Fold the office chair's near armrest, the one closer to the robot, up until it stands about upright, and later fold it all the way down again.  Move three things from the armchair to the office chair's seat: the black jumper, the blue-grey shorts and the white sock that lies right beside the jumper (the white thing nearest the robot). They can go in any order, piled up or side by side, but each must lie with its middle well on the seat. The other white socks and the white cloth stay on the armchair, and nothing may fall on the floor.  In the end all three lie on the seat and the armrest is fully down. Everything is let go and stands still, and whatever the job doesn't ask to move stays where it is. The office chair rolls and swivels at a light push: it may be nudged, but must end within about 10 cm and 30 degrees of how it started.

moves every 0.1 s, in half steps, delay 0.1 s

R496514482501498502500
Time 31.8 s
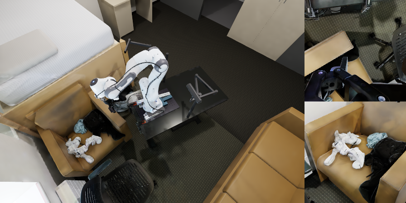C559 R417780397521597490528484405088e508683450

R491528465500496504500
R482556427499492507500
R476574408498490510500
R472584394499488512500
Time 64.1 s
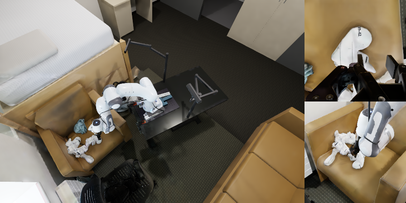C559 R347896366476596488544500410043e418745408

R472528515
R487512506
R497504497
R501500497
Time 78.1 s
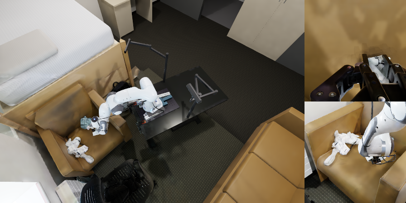C559 R335924391482598495408481466028e417773408

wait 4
R513496485
R526490471500496500490
R543484454499492498490
R548482450499492498490
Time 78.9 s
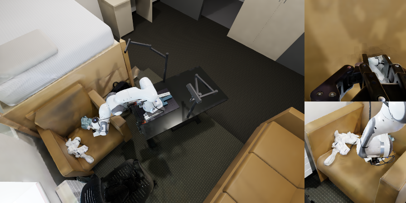C559 R340923386482598495409481463028e418771405

R547480453499492498490
R547478453499492498490
R548466450499488498490
R544456452502482499490
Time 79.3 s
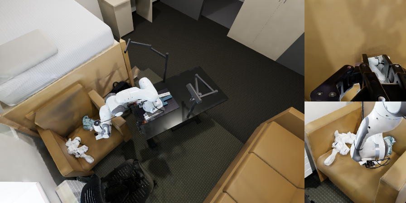C559 R348918376483598493411482457028e420763400

R545440453502472499490
R546430455504464500490
R538430463503468501490
R534438469503472501490
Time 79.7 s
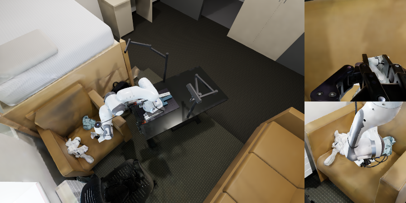C559 R356905367484598492423483439028e423751396

R527460477502478499490
R521470484502486499490
R509484491500492500490
R506494495
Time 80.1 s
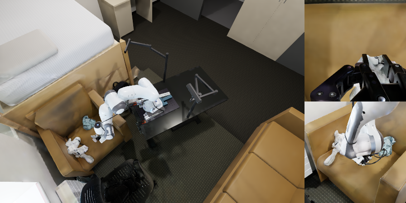C559 R359899363485598491430483431028e425744395

hold
hold
R503498497
R503498497
hold
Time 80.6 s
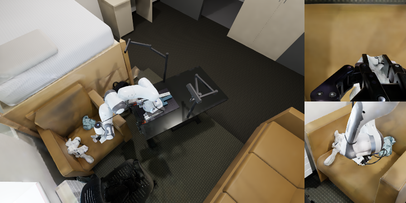C559 R360899363485598491431483430028e425743395

hold
hold
hold
hold
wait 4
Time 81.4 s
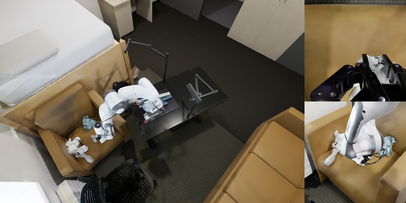C559 R360899363485598491431483430028e425743395

R514494483500494500490
R530488465501488502490
R558476430499480503490
R575468409498472505490
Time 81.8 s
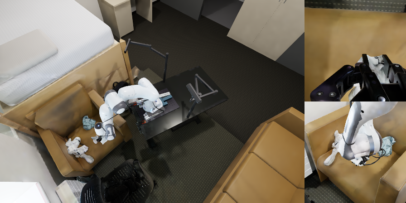C559 R364897357485598490436483425028e427741393

R584464399498468505490
R582464404498468505490
R581466402498468505490
R580466400498468505490
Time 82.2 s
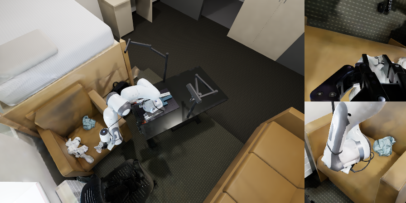C559 R384889333485597483459478411028e438735384

R575476394498468505490
R569484390498468505490
R557502382496474506490
R548514378496480506490
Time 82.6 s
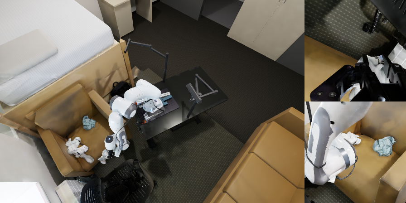C559 R398884313486597478480475405028e446734377

R539528373495480504490
R536532370495480504490
R526530377494482505490
R526530383494482505490
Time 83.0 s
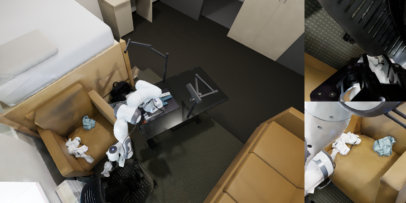C559 R408889284486595471497470405028e454747368

R526534407495484504490
R522536427497488503490
R516538458501492502490
R516540473
